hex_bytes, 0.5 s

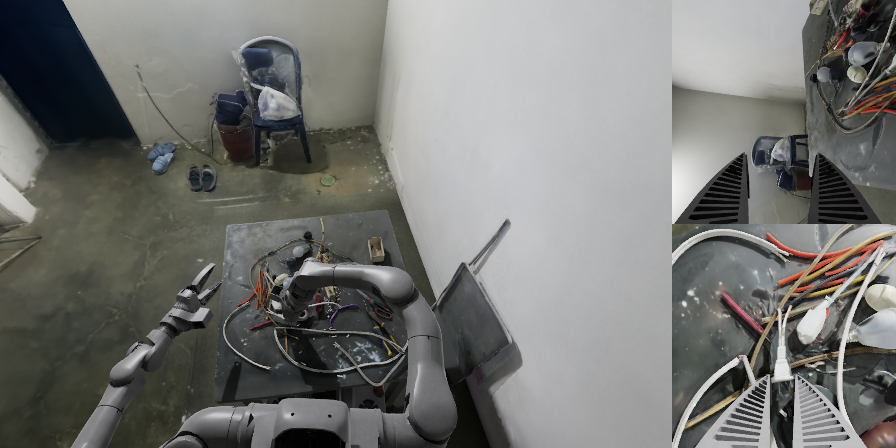R -170 1243 526, -24 97 10, 38 0 93, 25. L -427 1060 608, 31 22 93, 5 97 -25, 79. Camera 1281, 1 78 63, 100 -1 0

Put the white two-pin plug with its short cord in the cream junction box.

68AB684546B78B0A87F3D80080080080080080054D
